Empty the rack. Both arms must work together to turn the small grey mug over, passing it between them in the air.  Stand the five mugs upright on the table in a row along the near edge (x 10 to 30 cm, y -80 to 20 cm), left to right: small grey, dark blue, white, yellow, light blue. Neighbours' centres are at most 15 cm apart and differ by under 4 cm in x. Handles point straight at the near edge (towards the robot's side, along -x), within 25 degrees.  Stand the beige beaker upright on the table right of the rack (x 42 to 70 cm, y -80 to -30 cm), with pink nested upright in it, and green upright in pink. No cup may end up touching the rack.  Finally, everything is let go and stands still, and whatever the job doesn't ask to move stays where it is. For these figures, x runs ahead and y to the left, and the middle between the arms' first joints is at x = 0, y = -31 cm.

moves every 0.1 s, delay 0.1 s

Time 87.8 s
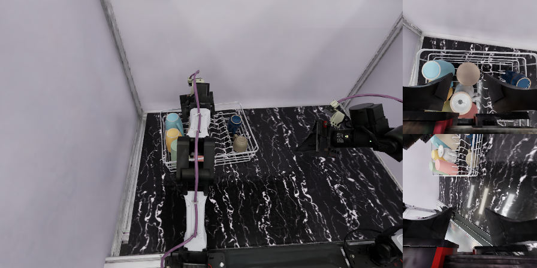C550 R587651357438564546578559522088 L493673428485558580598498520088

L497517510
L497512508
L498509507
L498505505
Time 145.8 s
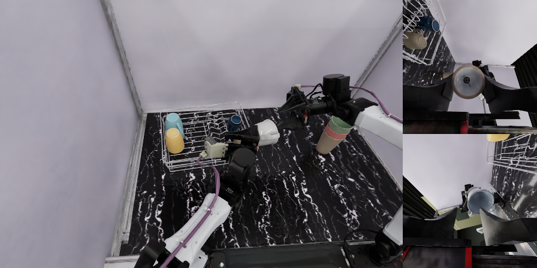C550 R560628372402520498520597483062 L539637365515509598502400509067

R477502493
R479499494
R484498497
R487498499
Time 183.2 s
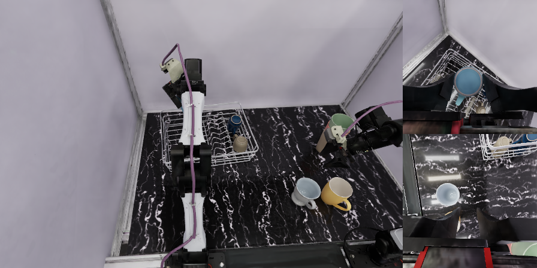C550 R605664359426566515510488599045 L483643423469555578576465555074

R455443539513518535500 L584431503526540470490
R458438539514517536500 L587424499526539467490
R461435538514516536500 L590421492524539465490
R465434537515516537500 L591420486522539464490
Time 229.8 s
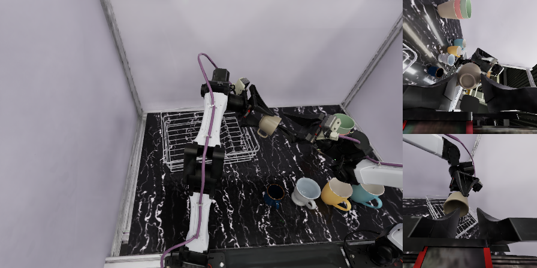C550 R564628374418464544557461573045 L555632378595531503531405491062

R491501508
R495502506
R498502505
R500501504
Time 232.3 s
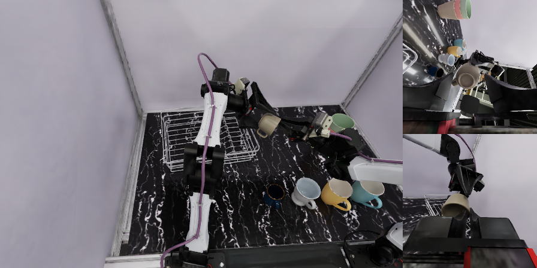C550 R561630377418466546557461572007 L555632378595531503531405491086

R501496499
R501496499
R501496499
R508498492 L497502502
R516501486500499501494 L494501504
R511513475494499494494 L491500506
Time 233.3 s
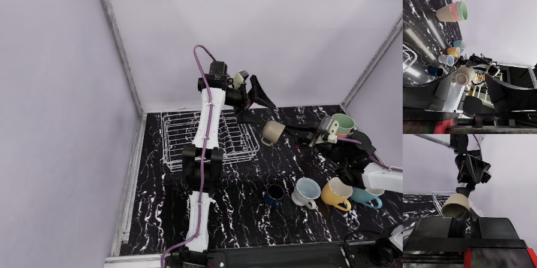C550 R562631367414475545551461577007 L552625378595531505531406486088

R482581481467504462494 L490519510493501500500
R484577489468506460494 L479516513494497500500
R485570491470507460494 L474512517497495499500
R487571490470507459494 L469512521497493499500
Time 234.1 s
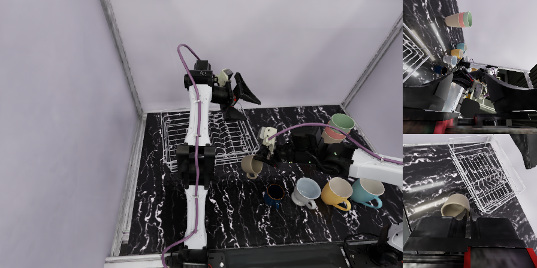C550 R544663356428558538532479592007 L540626384594532513533406492088

R503566472470507459494 L477514516497495498500
R507563469471507460494 L479515516497496498500
R512561467472508461494 L480515515497496498500
R517553466475507464494 L482515514497497498500
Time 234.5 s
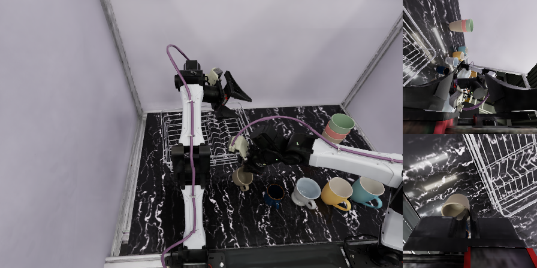C550 R537677353449582526530489595007 L534626386593532518533406493088

R521544466477507466494 L483515514497497498500
R524537472482506474494 L485515513497498498500
R526534477487505480494 L487515513498498498500
R527525482490504485494 L491515511
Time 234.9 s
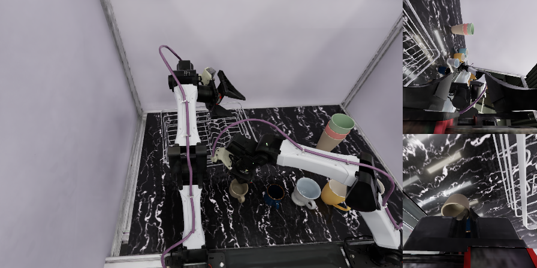C550 R536690346472595512532498595007 L529626388592532522534406495088

R522517486493503489494 L494515510
R520515488494503490494 L497515509498500498500
R519515489494502491494 L497515509
R519515489494502491494 L497515509498501498500
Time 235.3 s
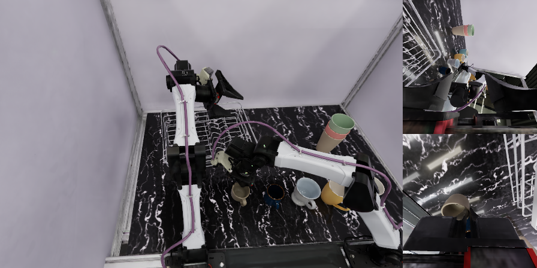C550 R537691345474596511533498594007 L528627388592532522534406496088

R519515489494502491494 L497511508
R517514490495502491494 L498511507
R514511492496502493494 L498510506
R508506495497501496494 L499506503
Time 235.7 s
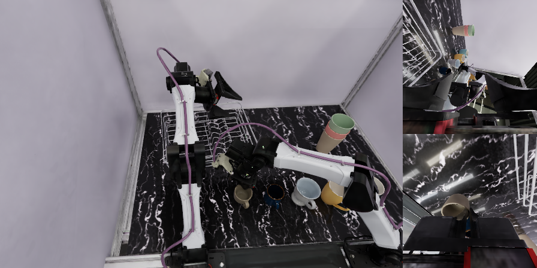C550 R541694343480598508535500594007 L527629390593531522532405497088

R504502497 L500503501
hold
R498498501
R498498501
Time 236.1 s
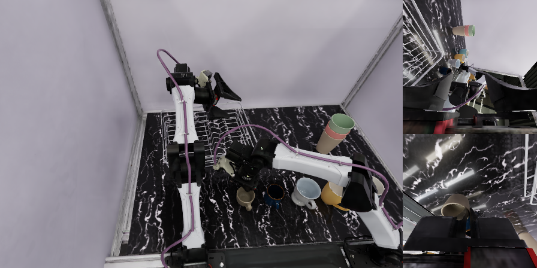C550 R542695342483598506535500594007 L527630390593530521532405496088

R498498501
R498498501
R498498501
R498498501
R498498501
R498498501
R498498501
R498498501
R498498501
R499498501
R499498501
R499498501
R499501501
R499504501
R499509501
R500513500
R501516499499501499494
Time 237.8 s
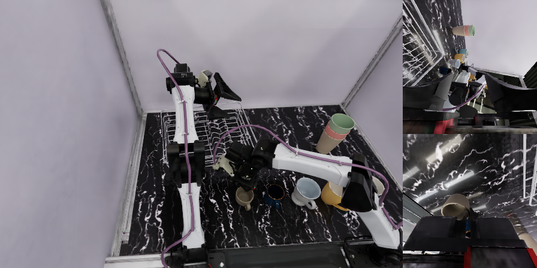C550 R541696343482598507535500594007 L527630390593530521532405496088

R501516500
R500515500
R501517500
R503518499
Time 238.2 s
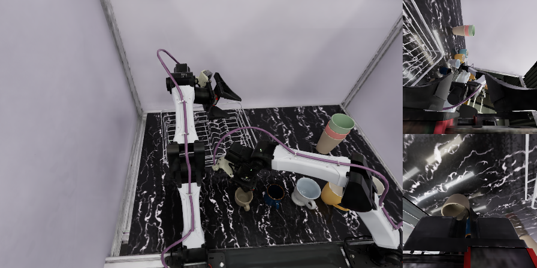C550 R541698343481598507535500594007 L527630390593530521532405497088

R503517499498501498494
R503515499498501498494
R503513499498501498494
R504512499498501498494
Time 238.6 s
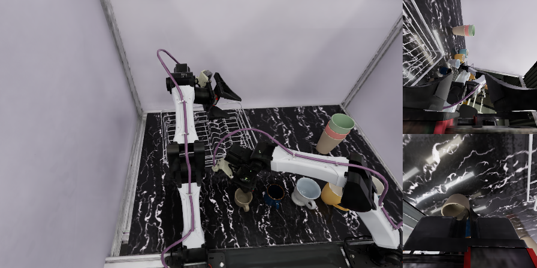C550 R541699343481598507535500594007 L527630390593530521532405497088

R504511498498501498494
R504510498
R503508499
R503506499
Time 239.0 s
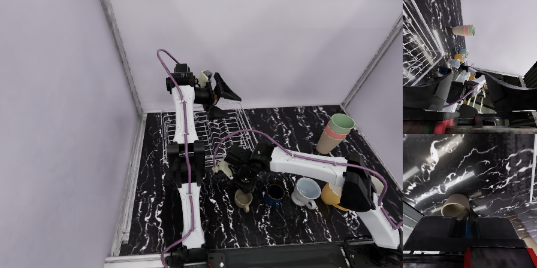C550 R541701343481598506535501594007 L527630390593530521532405497088

R502505499
R502505499
R502505499
R502505499500501499540
R502505499499500499540
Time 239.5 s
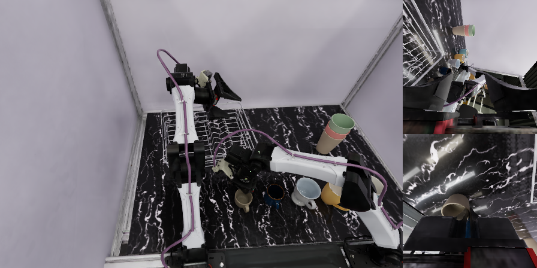C550 R541701343481598506536501593010 L527630390593530521532405497088

R502504499499500499535
R499498500
R497491501
R497490502
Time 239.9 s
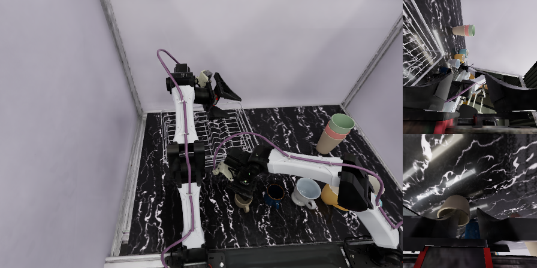C550 R543705342484599504536502593045 L527630390593530521532405497088

R497490502
R497478502
R497466502
R499445501502501502500
R502431499502502501500
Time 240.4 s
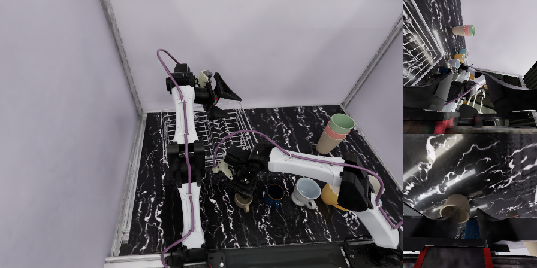C550 R541699343482598505536502593045 L527630390593530521532405497088

R521425492505514502500
R538423485509526502500
R557429479512537503500
R560426479516542506500
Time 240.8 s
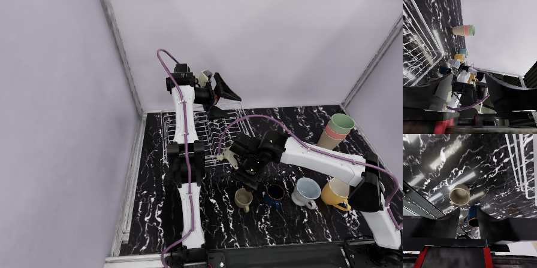C550 R546682341481597511548499588045 L527630390593530521532405497088

R559430482519544510500
R558438483520544511500
R560450485520544511500
R562457487520543511500
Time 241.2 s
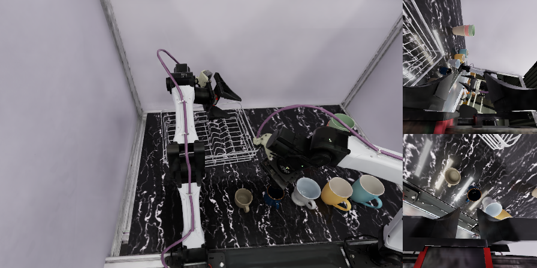C550 R565658333480591536581494559045 L527630390593530521532405497088

R560466490518539510500
R557471493517536509500
R548479497515530507500
R542485499513525505500
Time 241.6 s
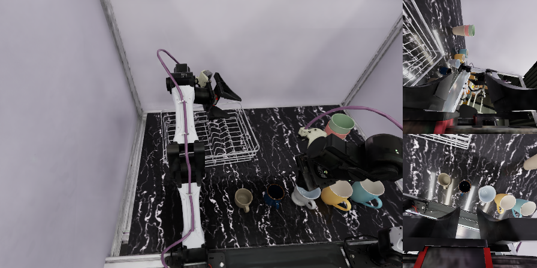C550 R581647328484582554596500529045 L527630390593530521532405497088

R528494502509517501500
R519499504507511499500
R511501505505507497500
R508503504504504496500
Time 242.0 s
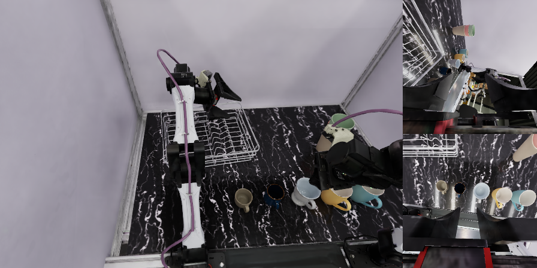C550 R586645328487579560599503517045 L527630390593530521532405497088

R507502504504503496500
R506502504504502496500
R506502503504501496500
R504502502502501497500
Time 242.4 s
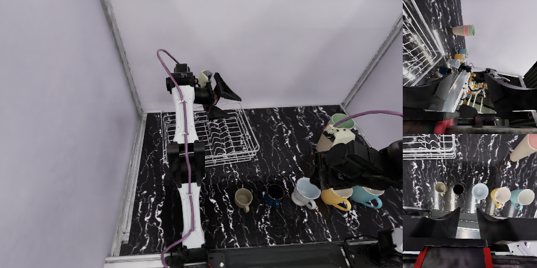C550 R587645328490578562599501515045 L527630390593530521532405497088

R503501502
hold
hold
hold
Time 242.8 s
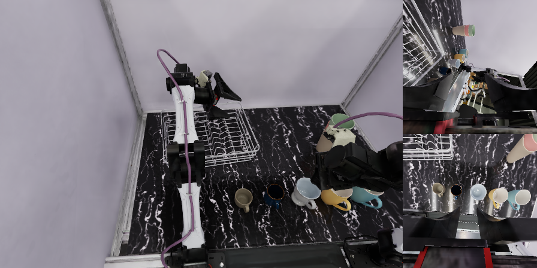C550 R588645329492577563599499514045 L527630390593530521532405497088

hold
hold
hold
hold
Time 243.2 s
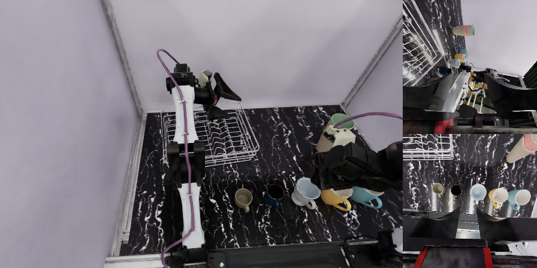C550 R588645329492577563599499514045 L527630390593530521532405497088

hold
hold
hold
hold
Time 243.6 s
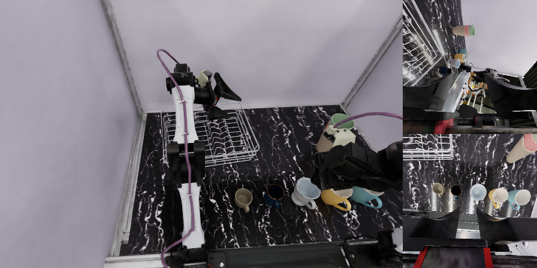C550 R588645329492577563599499514045 L527630390593530521532405497088

hold
hold
hold
hold
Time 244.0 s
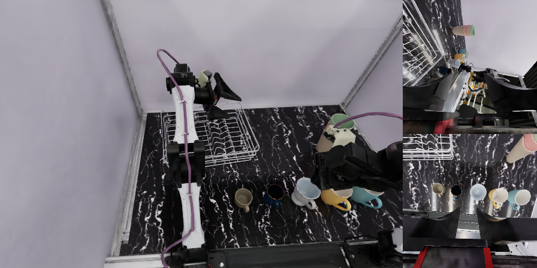C550 R588645329492577563599499514045 L527630390593530521532405497088

done
